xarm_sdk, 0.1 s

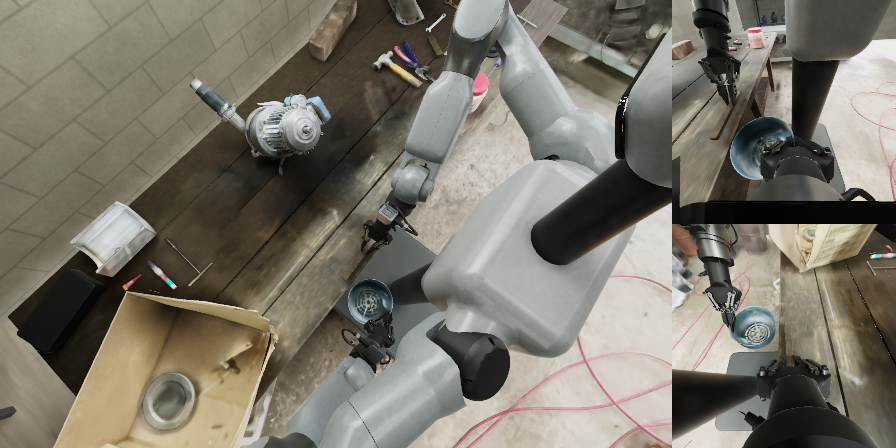R 238 90 36, -1 50 -87, 100 1 0, 18. L 61 186 4, 0 -71 -71, -100 1 -1, 5. Camera 191 289 956, 18 -22 -96, -78 -63 0
right.set_servo_cartesian([237.6, 89.6, 36.3, -179.8, -29.8, 90.4])
right.set_gripper_position(169)
left.set_servo_cartesian([61.5, 186.4, 3.8, -179.2, -45.1, -90.8])
left.set_gripper_position(51)

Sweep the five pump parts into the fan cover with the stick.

right.set_servo_cartesian([246.3, 73.1, 36.4, -180.0, -29.8, 90.2])
right.set_gripper_position(0)
left.set_servo_cartesian([60.2, 184.3, 40.3, -179.6, -45.3, -90.5])
left.set_gripper_position(0)
